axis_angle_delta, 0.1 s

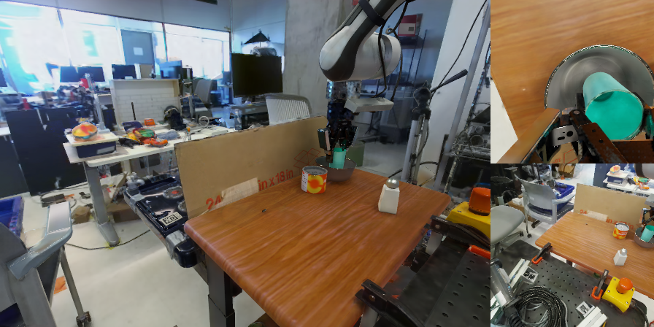R 650 -202 64, -3 1 -100, 15 99 1, 48. Camera 248 418 295, 77 -54 -34, -58 -81 0

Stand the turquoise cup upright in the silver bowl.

position: 0.8 -0.3 -1.8; rotation: -0.33 -0.94 -0.03 1.5; gripper: 0.9
